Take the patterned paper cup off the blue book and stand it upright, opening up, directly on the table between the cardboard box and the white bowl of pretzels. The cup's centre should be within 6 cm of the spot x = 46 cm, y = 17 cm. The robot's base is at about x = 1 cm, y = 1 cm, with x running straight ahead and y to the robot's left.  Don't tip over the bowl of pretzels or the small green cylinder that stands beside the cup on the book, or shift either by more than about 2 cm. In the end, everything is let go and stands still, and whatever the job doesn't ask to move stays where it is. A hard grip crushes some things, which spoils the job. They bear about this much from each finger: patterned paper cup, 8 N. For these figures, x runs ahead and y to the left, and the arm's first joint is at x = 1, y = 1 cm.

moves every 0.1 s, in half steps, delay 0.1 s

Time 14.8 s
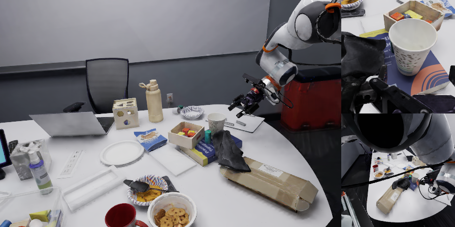C524 R559612489417554483480501598087e606505404

hold
hold
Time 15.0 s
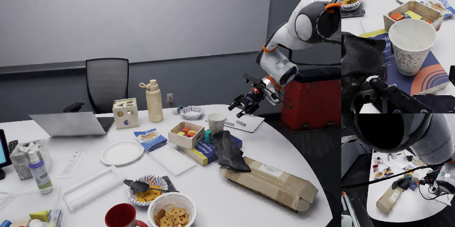C524 R559612489417553483480501598087e606505404

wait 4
R485510495
R471518492
R454530488
R444540489
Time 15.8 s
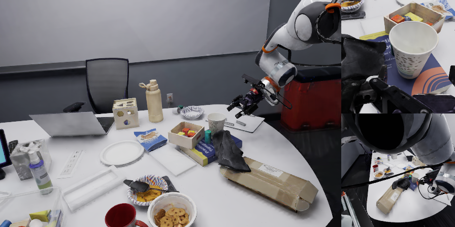C524 R557613488416552482480501598087e605505404

R438548490
R436552491505502495500
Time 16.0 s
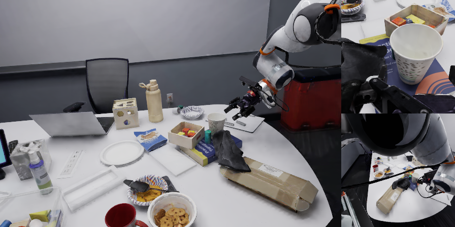C524 R553615487416551482480502598087e604507404

R441548494505502495500
R450544496505502495500
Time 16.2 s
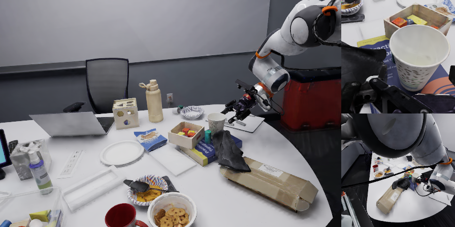C524 R548618485416551482480502598087e602508405

R463536499504502493500
R474528502504502493500
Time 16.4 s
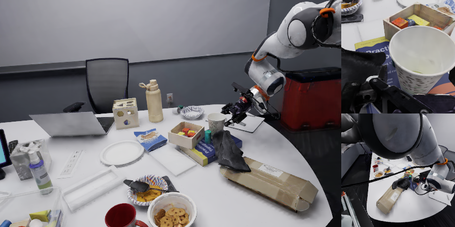C524 R544621484416551482479501598087e601509405

R482522504504502493500
R487518505503502495500
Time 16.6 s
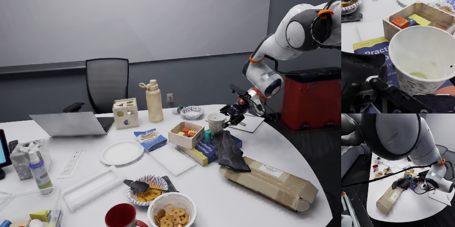C524 R541622484416551482479501598087e600510405

R493514506503502495493
R496514507503502495493
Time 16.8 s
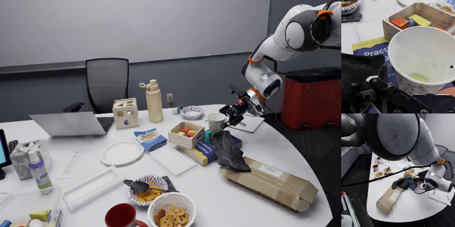C524 R541622484416551481479501598087e599511405

R497512507503502495495
R497510505503502495500
